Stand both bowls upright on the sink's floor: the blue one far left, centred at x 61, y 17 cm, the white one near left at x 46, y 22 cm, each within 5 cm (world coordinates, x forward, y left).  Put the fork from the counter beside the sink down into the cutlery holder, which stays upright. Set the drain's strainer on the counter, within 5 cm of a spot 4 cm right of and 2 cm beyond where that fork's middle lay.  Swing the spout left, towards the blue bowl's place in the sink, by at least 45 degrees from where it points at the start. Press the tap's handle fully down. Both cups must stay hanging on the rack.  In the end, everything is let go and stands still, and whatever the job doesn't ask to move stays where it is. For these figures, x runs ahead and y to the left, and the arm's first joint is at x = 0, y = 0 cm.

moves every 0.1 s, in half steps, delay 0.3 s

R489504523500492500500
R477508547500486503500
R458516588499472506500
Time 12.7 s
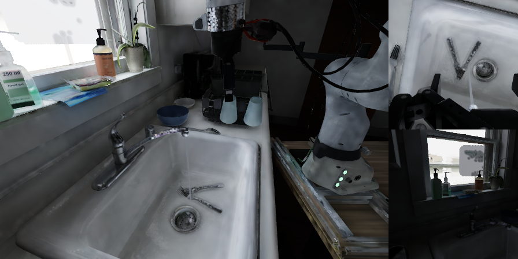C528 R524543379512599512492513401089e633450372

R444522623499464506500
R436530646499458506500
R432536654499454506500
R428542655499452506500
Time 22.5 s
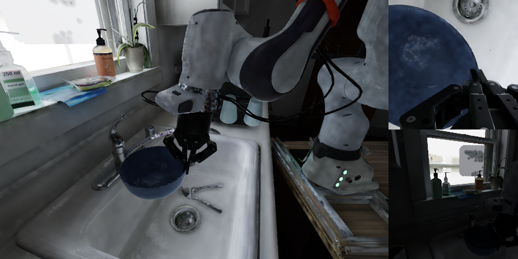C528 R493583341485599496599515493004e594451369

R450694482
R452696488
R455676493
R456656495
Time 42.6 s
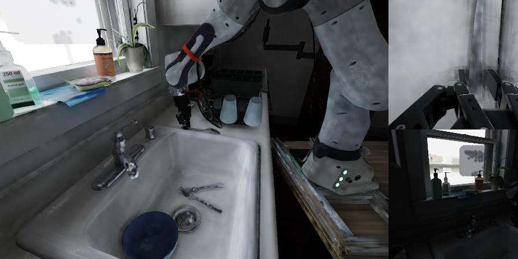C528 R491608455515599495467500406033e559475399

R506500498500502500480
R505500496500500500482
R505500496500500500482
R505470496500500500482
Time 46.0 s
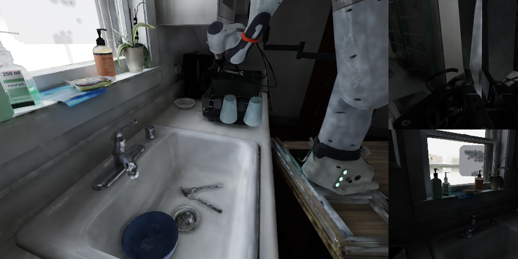C528 R545552545524563574472578443018e583462407

R499476516510500500490
R501476512508500501490
R503478510507500500490
R503482508
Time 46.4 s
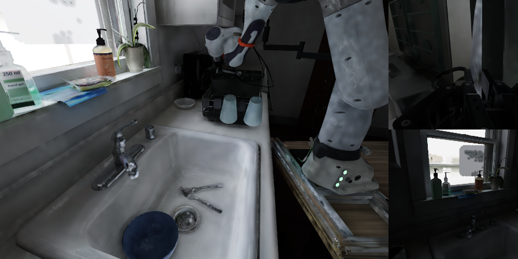C528 R543553551524559577473580447018e579466411

R501488502
R499494498
R498498497
R499500496
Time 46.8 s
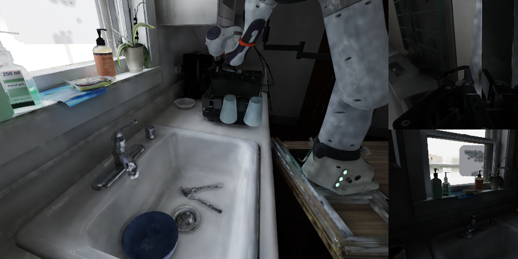C528 R544551553524557578473581449018e579466411

hold
hold
R503502498
R503502498
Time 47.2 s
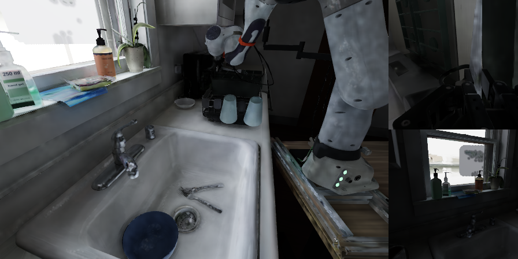C528 R543550553524557579473582449018e579466410

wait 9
R493510515500500517490
R488524531499498533490
R483542545500498550490
R483558555500498557490
R481568551501500556490
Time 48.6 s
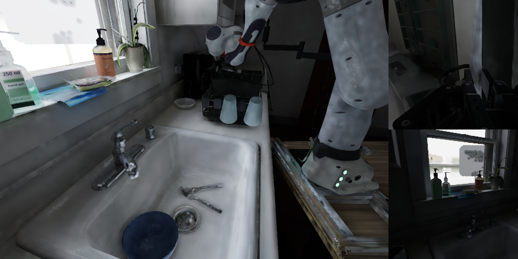C528 R543551553522557579471581450018e579466411

R476570545505500551490
R469562535509500543490
R467556529510500535490
R466536525508498521490
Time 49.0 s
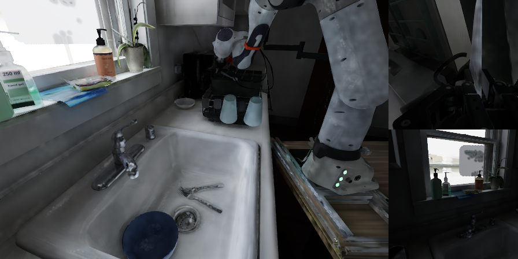C528 R542558557505561579450570449018e579469416

R465520523507498510490
R467508522505496504490
R475500521506496501490
R483498517
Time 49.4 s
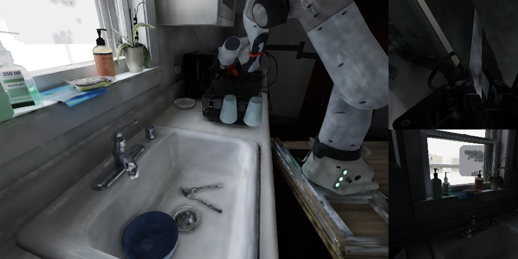C528 R541565559495560580438561451018e570477418

R489498515
R489502513
R490504507
R494502505e502502503
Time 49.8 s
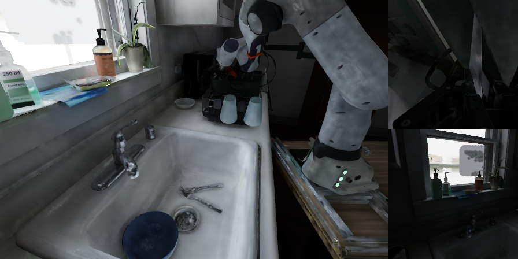C528 R539566560494558581437561451018e566481419

Re507496502
hold
R504498502
R506500501
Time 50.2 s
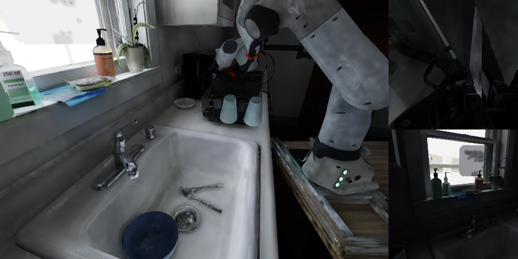C528 R538566561493557582439562451018e565483419

hold
hold
hold
hold
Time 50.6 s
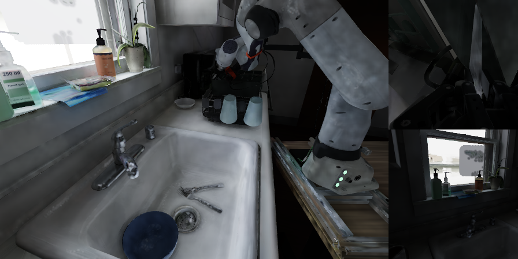C528 R538566562493557582438562451018e565483420

R499498496
R499498496
R499496496
R502496496
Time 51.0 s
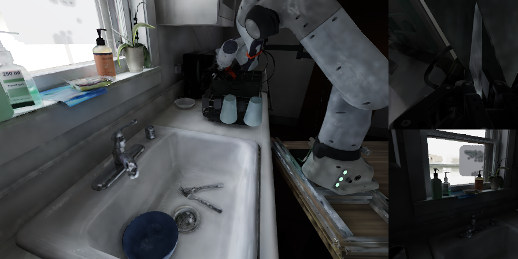C528 R538566562493557582439562451018e565483420

R503498498
R505498496
R505500496
R505500496
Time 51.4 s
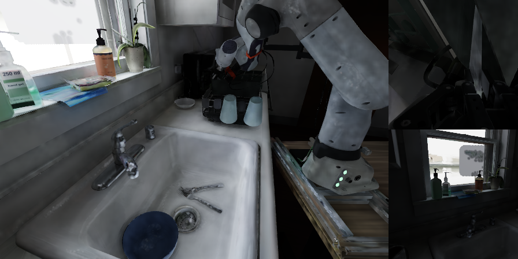C528 R537566562493557582438562451018e566483420

R503502498
R502502496
hold
hold
hold
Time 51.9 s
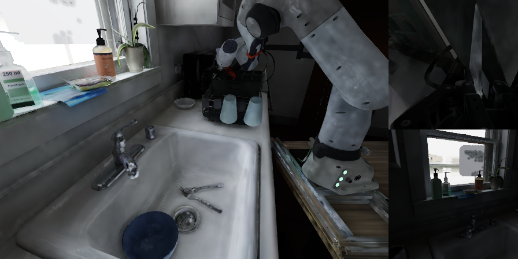C528 R538566562493557582438561451018e566482420

hold
R499498498500500500514e507492500
R500498500500500500509e508492501
R500498500500502500509
hold
R504480485
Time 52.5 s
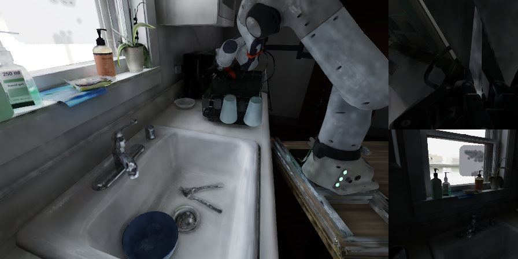C528 R538566561493558581439562451021e566482420

R506460468
R507430432498496497500e545418440
R510410398496496495500
R507428358492492489500
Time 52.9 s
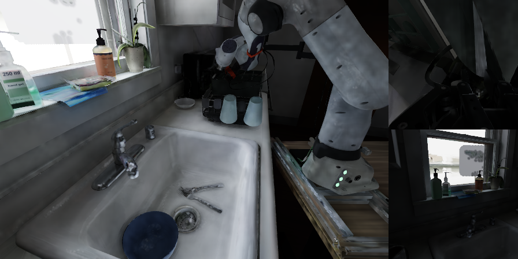C528 R537565561494557582438562452027e568479419

R509452327485488483500
R511484308479484478500
R515504301478482477500
R506514302475482473500
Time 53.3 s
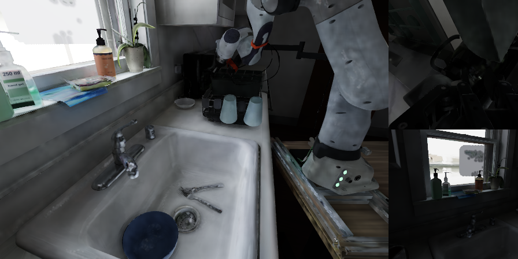C528 R536553549493558581441563450027e576468410

R498518305475480473500
R467526326473478470500
R442534347469476468500
R407546397471476467500
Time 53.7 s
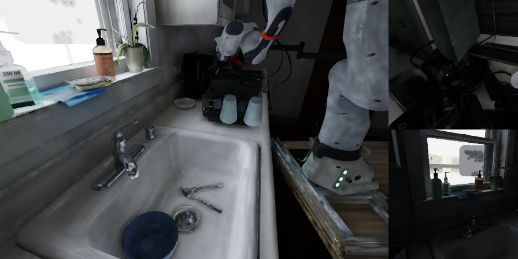C528 R535553523494565575455566439027e592455397

R383556442472478466500
R365564492476480468500
R350568533482484469500
R341578564487486469500
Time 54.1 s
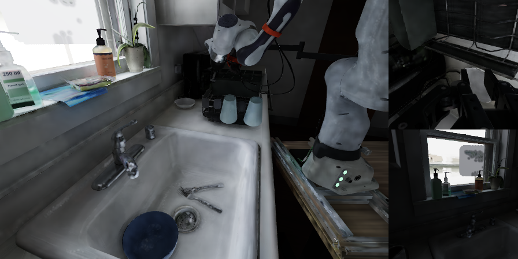C528 R524558498494577564475561425027e600451391

R338588580491486472500
R360604593495490476500
R383614601497494482500
R419606596500498490506
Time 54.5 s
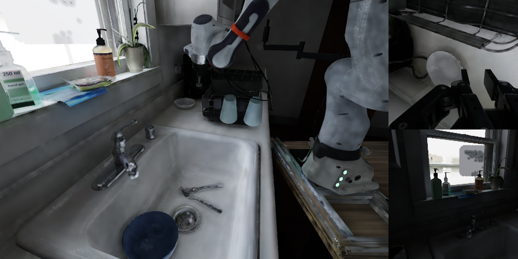C528 R504565494499585553493553415027e583457392

R445590587501502494506
R467562566
R477536549
R482522536
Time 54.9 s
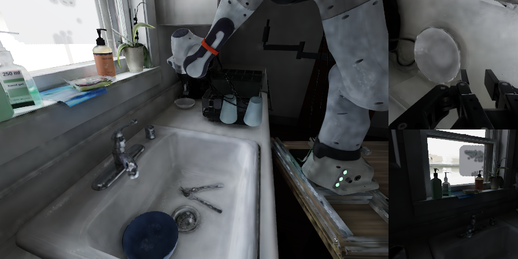C528 R489578501504586551503550414030e565469398

R486516528
R491516524
R493520525
R495520524
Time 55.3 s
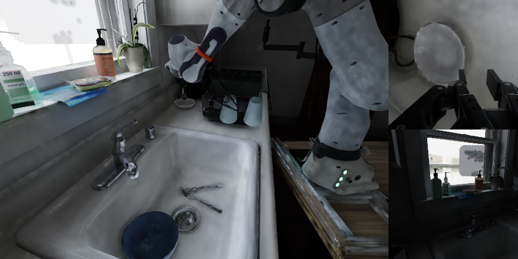C528 R486582506504586551503551414033e561475401

R496518518
R497510512
R498502504
R501496502
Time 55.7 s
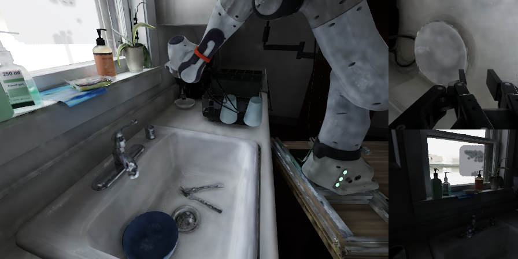C528 R485583508504586551502550414033e559476402

R503492500
R503492498
R504494495
R502496493
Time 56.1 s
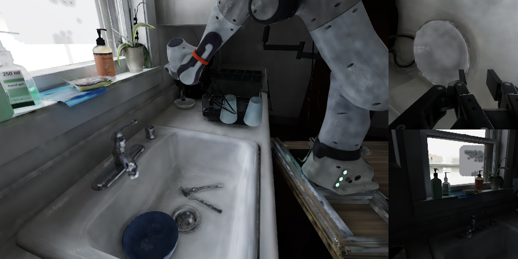C528 R485585509505586551501551414033e558478403

R502498493
R502498493
R505498494
R505498494
R506498495
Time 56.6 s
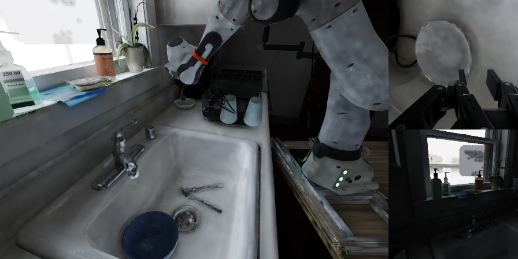C528 R484584509505586551501551414033e558478403

R506500495
R506500495
R504498495
R502498496
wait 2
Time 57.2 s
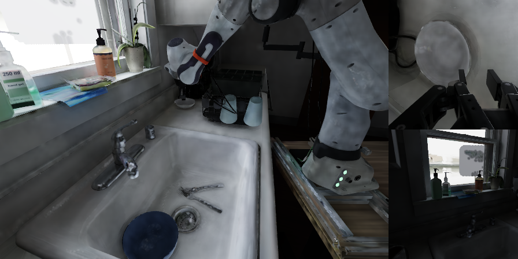C528 R485584509505586551501551414033e558478402

hold
hold
hold
R498522514
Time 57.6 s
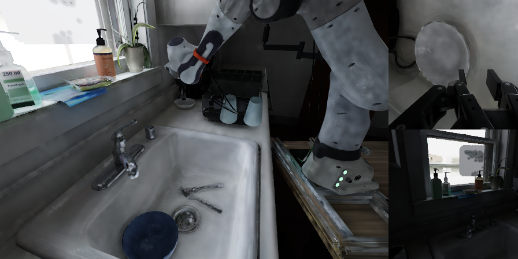C528 R485584508505586551501551414033e558478402

R498542524
R497568540
R493590555
R485592561
R478586561
R473572555
R473560547
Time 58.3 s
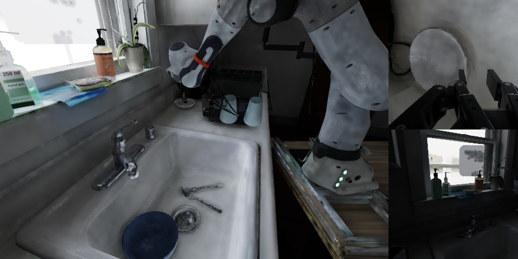C528 R488591511507586550501550414033e557480404

R473542537
R474528529
R475520523
R477516519
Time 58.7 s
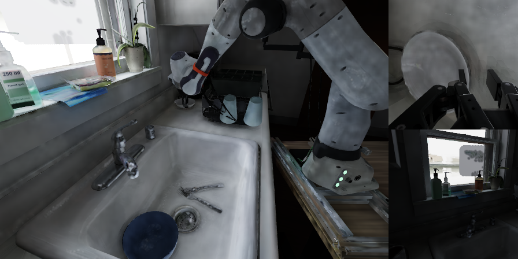C528 R488599516507586550501550414033e554487409

R479516518
R480518517
R483518517
R488514514
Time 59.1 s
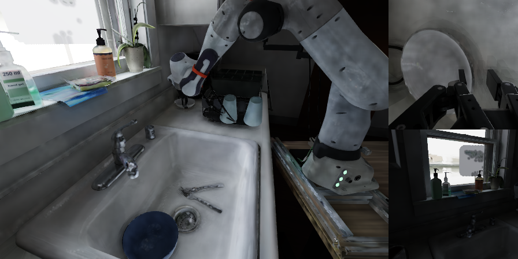C528 R487600517507586551501551414033e553489410

R493508508
R497502502
R499498498
R499494496
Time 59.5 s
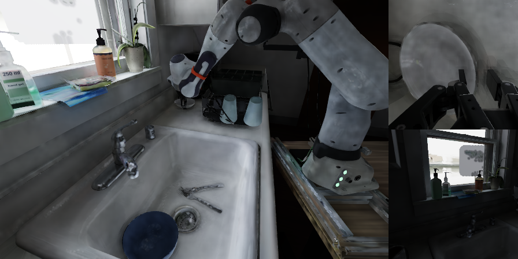C528 R486603519505586551501551414033e553491411

R502496496
R504496495
R504498495
R504498495
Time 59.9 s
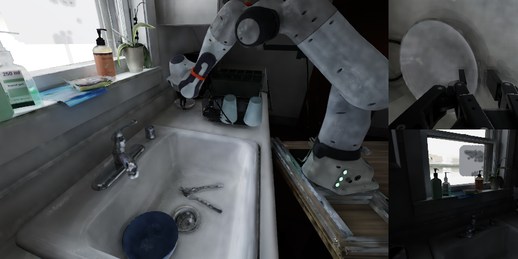C528 R485603520505586551501551414033e553492412

R504498495
R505498496
R505498496
R504498495
R504498495
R504498495
R504498495
R505498496
R505498496
R505498496500500500467
R503498498500500500467
R502498499500500500470
R500498500502500499480
R500498500502500499490
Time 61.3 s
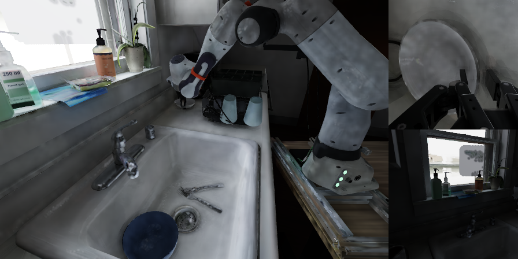C528 R485603519505586551501551414025e553492412

R500502500502500499494
R506476491502500499495
R510448480502500499495
R513410446
